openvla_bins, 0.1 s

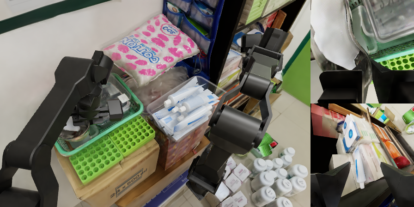R 326 -148 740, 20 -26 95, 6 97 25, 60. L -205 60 612, -31 49 82, 92 -8 39, 5. Camera 657, 0 -61 -79

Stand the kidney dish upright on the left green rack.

128 128 128 128 128 128 178 127 127 127 130 127 127 0
